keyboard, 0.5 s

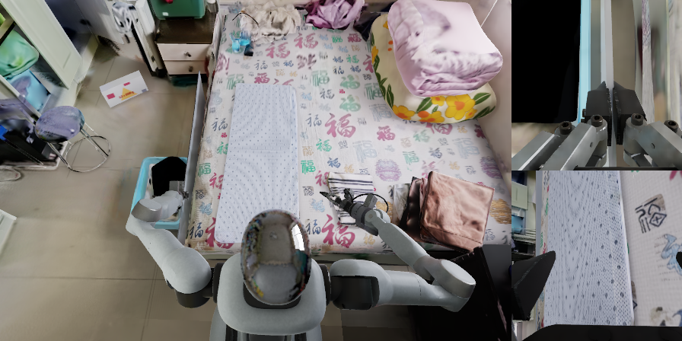R 324 1288 579, -54 56 62, 65 75 -11, 98. L -435 1497 702, -4 84 54, 100 4 0, 5. Camera 1620, -1 87 49, 100 1 0

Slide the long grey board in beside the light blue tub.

R> x1 L> d17 f4 j2 x5
